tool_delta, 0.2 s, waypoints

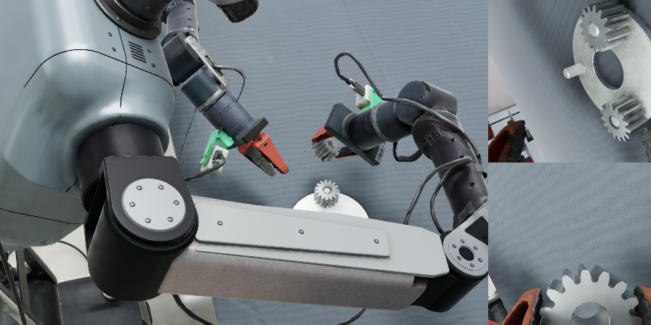R 139 950 718, -49 82 30, 78 57 -27, 42. L 53 940 671, 66 55 -50, -31 82 48, 57. Camera 1049, 0 81 59, 100 0 0

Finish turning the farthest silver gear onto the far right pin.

R492505488512496515458 L486496503503497510501
